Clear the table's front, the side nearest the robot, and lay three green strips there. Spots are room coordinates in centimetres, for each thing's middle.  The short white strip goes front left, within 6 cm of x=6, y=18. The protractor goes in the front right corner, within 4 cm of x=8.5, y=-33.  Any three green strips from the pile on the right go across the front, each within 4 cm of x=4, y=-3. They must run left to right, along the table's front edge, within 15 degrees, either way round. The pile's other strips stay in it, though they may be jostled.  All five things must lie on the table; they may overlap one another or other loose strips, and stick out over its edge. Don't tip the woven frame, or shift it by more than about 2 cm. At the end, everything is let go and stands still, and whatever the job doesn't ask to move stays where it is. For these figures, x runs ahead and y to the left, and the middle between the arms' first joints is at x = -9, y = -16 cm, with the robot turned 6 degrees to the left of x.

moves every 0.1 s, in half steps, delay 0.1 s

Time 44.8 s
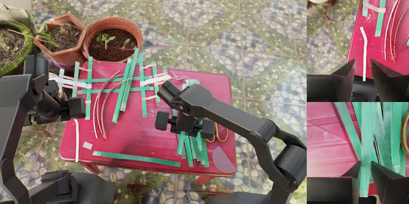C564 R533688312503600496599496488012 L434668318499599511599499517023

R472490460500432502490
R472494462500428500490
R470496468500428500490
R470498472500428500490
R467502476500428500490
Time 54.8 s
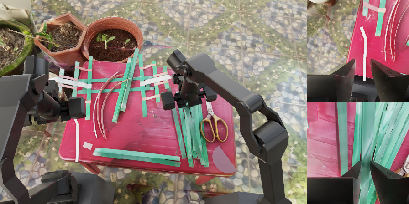C564 R538689339504600496598497521011 L434668318499599511599499517023

hold
hold
R487496489502494502490
R476494474500486500490
R451490449500472500490
R436486432500462500490
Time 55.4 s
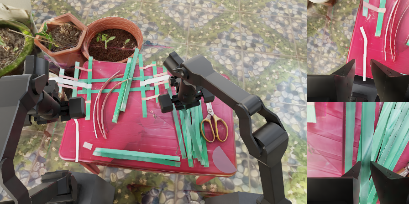C564 R534687334504600496595498530011 L434668318499599511599499517023

R421488423500450502490
R412492424500442502490
R406496430500436502490
R404502438500434500490
R405506444502434500490
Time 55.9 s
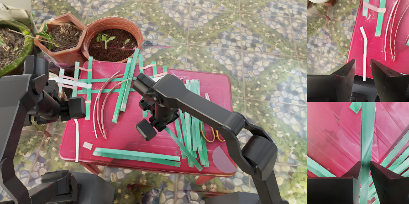C564 R512686317503600498569499573011 L434668318499599511599499517023

R405506444502434502490
R407508446500434502490
R407508446500434500490
R426524457502446500490
R440540466502458502490
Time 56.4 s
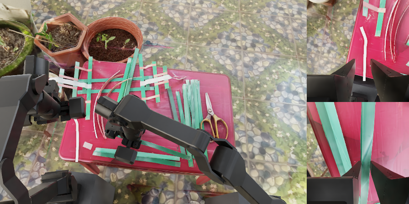C564 R490689303503600499519501598011 L434668318499599511599499517023

R467542484502478502490
R484534493500490500490
R496518498500498500514
R498504500500500500513
R500500498500500500512
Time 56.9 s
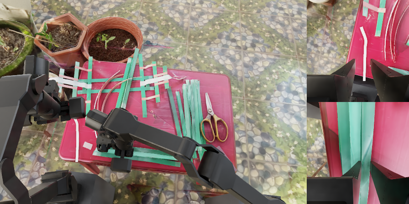C564 R486697301502600499510500600027 L434668318499599511599499517023

hold
hold
hold
hold
R500480500
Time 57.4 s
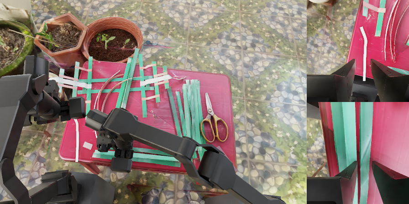C564 R486697301502600499510500600023 L434668318499599511599499517023

R500464500
R522438501500506504500
R546422505502512504500
R580432509504520508500
R602450510505526512500
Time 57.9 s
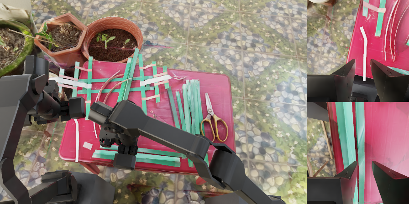C564 R494681302498600501517499599023 L434668318499599511599499517023

R611462513507530514500
R611462513507528514500
R598466510507524512500
R582472507505522510500
R556478505504516506500
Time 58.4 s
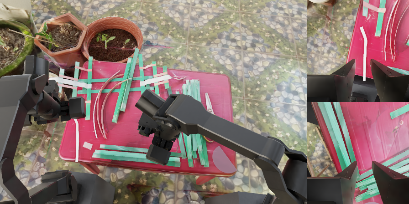C564 R519672305489599509539496592023 L434668318499599511599499517023

R540486504504510504500
R518494501
R506498500
hold
hold
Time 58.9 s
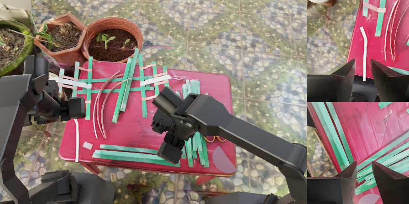C564 R524670306487599511543496590023 L434668318499599511599499517023

hold
hold
hold
hold
hold
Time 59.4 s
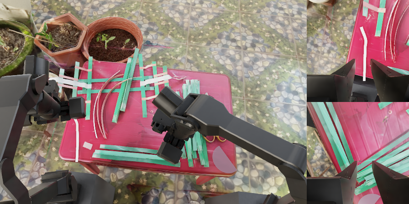C564 R524670306487599511543496590023 L434668318499599511599499517023

hold
hold
hold
hold
hold
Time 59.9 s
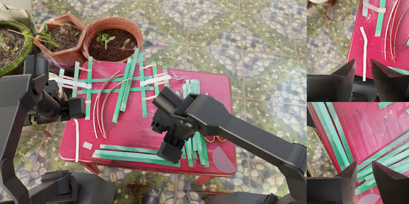C564 R524670306487599511543496590023 L434668318499599511599499517023

done
